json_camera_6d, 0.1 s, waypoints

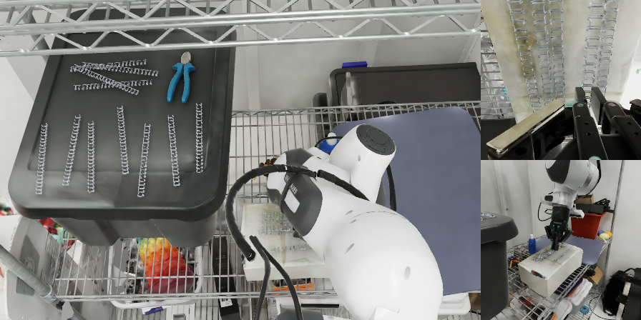R 126 150 1089, -26 54 80, -1 83 -56, 12. Camera 1150, -6 -54 -84
{"arm": {"position": [0.126, 0.150, 1.089], "rotation": [0.965, 0.157, 0.208, -0.014, 0.827, -0.561], "gripper": 0.012}}

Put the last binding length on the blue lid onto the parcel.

{"arm": {"position": [0.133, 0.151, 1.106], "rotation": [0.971, 0.116, 0.209, 0.016, 0.841, -0.541], "gripper": 0.000}}
